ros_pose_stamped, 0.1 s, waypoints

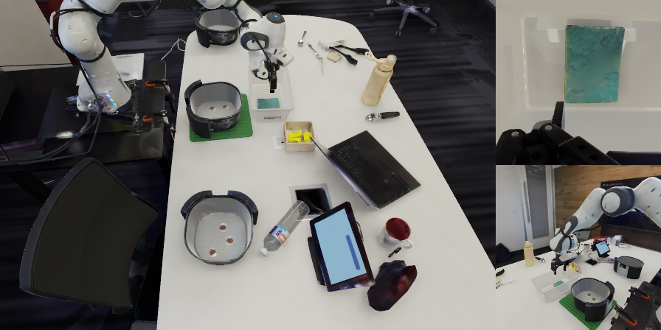R 693 40 140, 1 4 -100, 7 100 4, 86. Camera 443 -1034 1120, 7 55 -83, 99 -13 0
pose: {position: {x: 0.6933, y: 0.0395, z: 0.1398}, orientation: {x: 0.034, y: 0.999, z: 0.018, w: 0.005}}
gripper: {position: 0.0860}

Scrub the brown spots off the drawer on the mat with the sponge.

pose: {position: {x: 0.6855, y: 0.0348, z: 0.1047}, orientation: {x: 0.044, y: 0.999, z: -0.002, w: -0.002}}
gripper: {position: 0.0862}
